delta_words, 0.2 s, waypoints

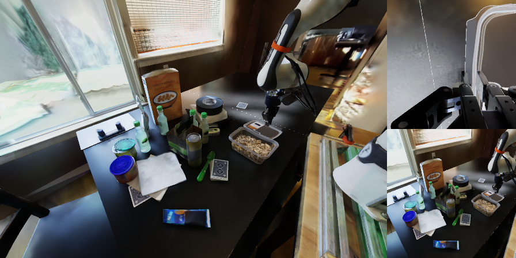R 408 446 628, 7 99 -11, -81 -1 -59, 15. Camera 467, -2 60 80, 100 4 0

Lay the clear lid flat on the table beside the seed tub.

R left 2 down 3 away 3 tipaway 1 tipleft 1 close 15
